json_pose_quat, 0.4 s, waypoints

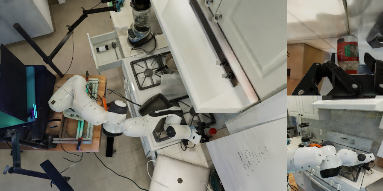R 903 -169 47, 85 10 -52, -11 99 1, 61. Camera 457 -399 1404, -1 34 -94, 100 2 0
{"arm": {"position": [0.903, -0.169, 0.047], "rotation": [0.487, -0.048, 0.871, 0.032], "gripper": 0.061}}

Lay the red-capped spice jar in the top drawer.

{"arm": {"position": [0.907, -0.174, 0.047], "rotation": [0.490, -0.045, 0.870, 0.028], "gripper": 0.008}}
